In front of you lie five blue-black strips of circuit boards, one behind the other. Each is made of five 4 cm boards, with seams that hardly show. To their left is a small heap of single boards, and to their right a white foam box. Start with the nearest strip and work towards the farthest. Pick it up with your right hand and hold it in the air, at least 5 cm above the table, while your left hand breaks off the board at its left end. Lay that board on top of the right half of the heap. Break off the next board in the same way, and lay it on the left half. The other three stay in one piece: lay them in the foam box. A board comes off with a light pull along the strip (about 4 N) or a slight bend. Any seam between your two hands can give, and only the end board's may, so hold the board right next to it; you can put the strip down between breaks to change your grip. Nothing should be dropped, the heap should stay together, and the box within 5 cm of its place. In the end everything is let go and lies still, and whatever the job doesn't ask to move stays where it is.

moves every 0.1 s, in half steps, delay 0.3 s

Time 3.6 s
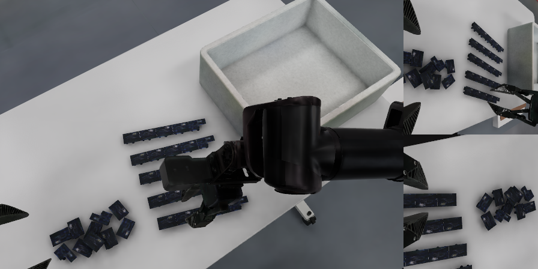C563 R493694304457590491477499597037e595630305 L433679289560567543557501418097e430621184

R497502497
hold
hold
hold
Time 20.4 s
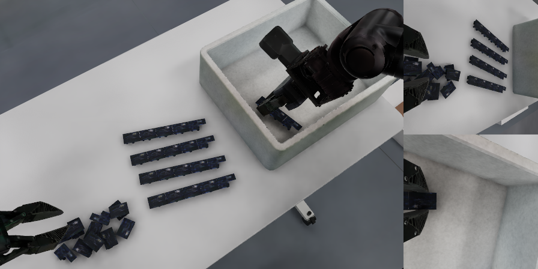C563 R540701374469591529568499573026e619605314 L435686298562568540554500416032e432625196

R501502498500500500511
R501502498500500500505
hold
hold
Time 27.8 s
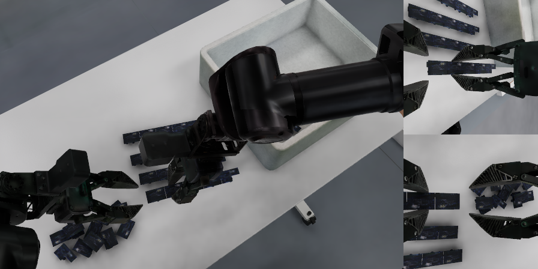C563 R486691314460591488471500596026e587607322 L471688310570568521529500404041e441630212

hold
hold
hold
hold
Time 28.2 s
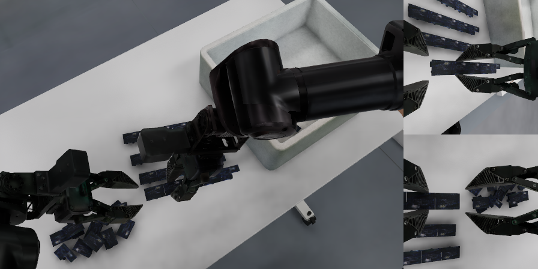C563 R486689315459591488472500596026e587607322 L471688310570568521529500404041e441630213

L521504507
L542510513500502500500
L551510513
L543510512
L523506507500502500460
L508502501500502500460
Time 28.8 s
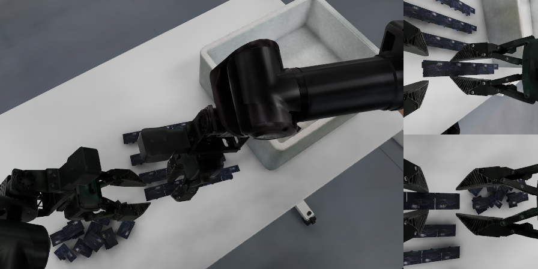C563 R486689315459591488471500596026e587607322 L477689312570568521528500404041e443631214

L498500499500500500468
L496500500500500500474
L496500500500500500474
L496500500499498502474
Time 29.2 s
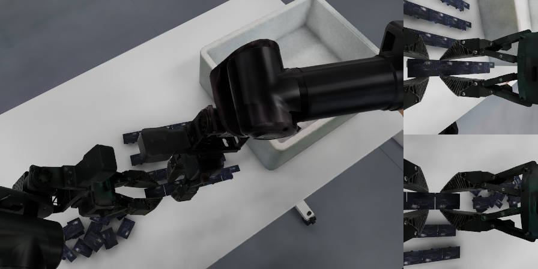C563 R486689315459591488472500596026e587607322 L481690313571568520528500404026e444632215

L484500496
L473500493
R500522500 L450502479500494500490
R500546500 L437502469500488500490
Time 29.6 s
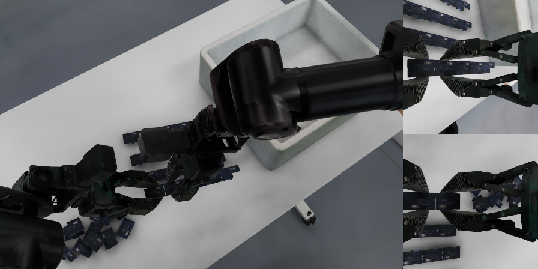C563 R486689315459591488471500596026e587607322 L480690313570568520528500404026e443632214

R503542499 L454502474500490500490
R502546496 L466502468501486498490
R497554501 L462504456501478498490
R503556497 L457508452498478499490
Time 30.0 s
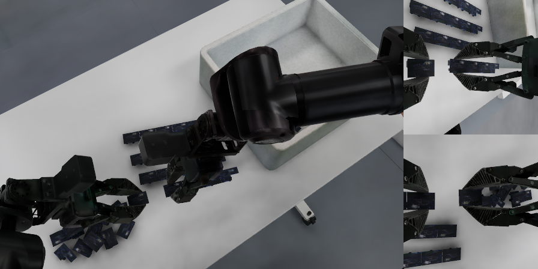C563 R486695314460591488471500596026e587609321 L470691308568569524533500406026e441631207

R503542497 L467518456500480500490
R500532500 L466530457500476500490
R500524500 L471532460498480499490
R500514500498500499514 L489534476498492499490
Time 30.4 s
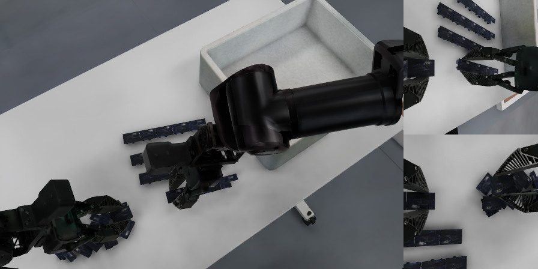C563 R486704315459591488472500596026e586612319 L463693301564568535547501412026e438631196

R498504499500500500510 L496542490501496498490
R497502501500500500508 L498542495
L504534495
R519500506 L504514502500500500514
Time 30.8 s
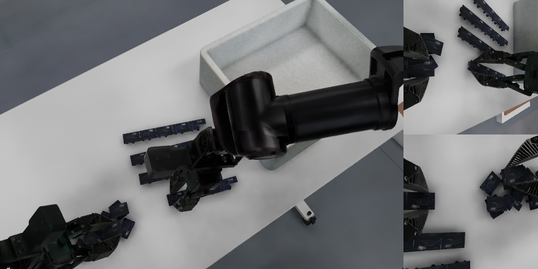C563 R486707315459591488472500596032e586613319 L458700296561568540555501416026e439632189

R540502513 L502506501500502500506
R554502516 L502500501500502500505
R553502514501502498500
R531502509502502501466 L504486502
